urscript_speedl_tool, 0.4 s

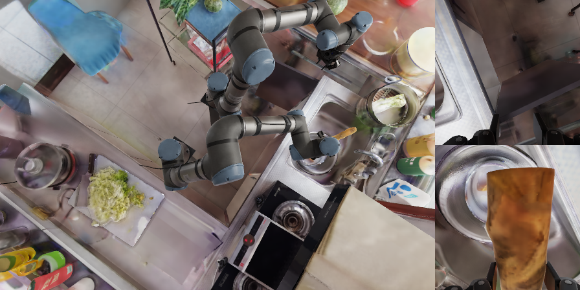R 579 1070 181, 41 89 19, -41 -1 91, 52. L 560 1001 597, -1 100 0, -59 0 81, 40. Camera 1888, 0 99 16, 100 0 0

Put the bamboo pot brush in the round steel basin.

speedl(in_tool([0.000, -0.014, 0.059, 0.00, 0.00, 0.00]), a=5) # right
rq_move(220) # right
speedl(in_tool([0.000, 0.000, 0.000, 0.00, 0.00, 0.00]), a=5) # left
rq_move(139) # left
